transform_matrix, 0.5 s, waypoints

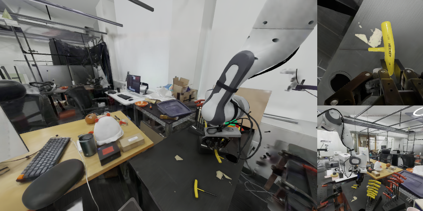R 431 7 132, -22 -1 -97, 83 53 -19, 13. Camera 323 526 565, 70 -62 -36, -66 -75 1
matrix: -0.519 0.825 -0.223 0.431 0.848 0.531 -0.007 0.007 0.112 -0.193 -0.975 0.132; gripper: 0.013

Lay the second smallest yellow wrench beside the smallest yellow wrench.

matrix: -0.558 0.724 -0.405 0.443 0.822 0.550 -0.151 0.041 0.113 -0.417 -0.902 0.066; gripper: 0.000
